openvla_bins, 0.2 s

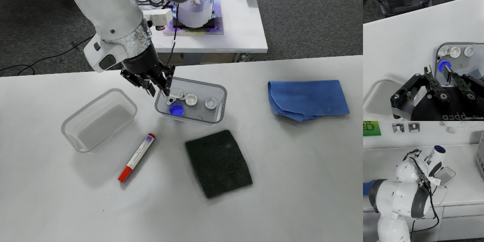R -57 -73 592, 24 48 85, 95 8 -31, 33. Camera 552, 0 -46 -89

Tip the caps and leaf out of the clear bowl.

129 130 132 128 128 128 99
